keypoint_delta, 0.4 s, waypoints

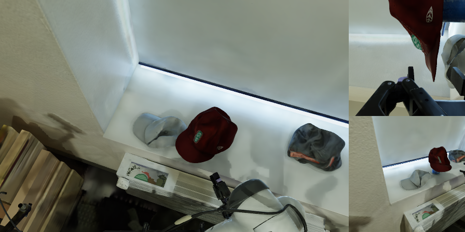R 175 1182 320, -42 -16 89, -6 99 14, 56. Camera 1311, 1 89 45, 100 -1 0

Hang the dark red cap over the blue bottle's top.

R501498499501504500502495499
